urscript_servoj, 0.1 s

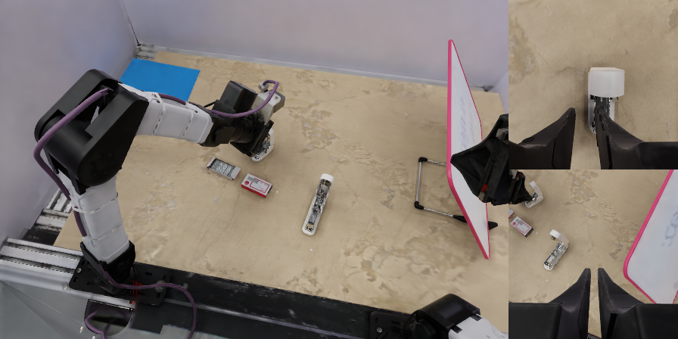R joints 35 41 78 -62 14 6, 175 -228 359, 85 31 -43, 34 -94 0, 7. L joints -28 105 56 3 2 3, 386 90 33, 58 -37 -72, -54 -84 0, 20. Camera -123 1 711, 54 10 -84, 18 -98 0
servoj([0.6169, 0.7154, 1.3605, -1.0829, 0.2429, 0.1033]) # right
rq_move(235) # right
servoj([-0.4958, 1.8340, 0.9852, 0.0535, 0.0413, 0.0568]) # left
rq_move(199) # left

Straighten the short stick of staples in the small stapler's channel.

rq_move(236) # right
servoj([-0.4977, 1.7857, 0.9772, 0.0555, 0.0376, 0.0580]) # left
rq_move(197) # left
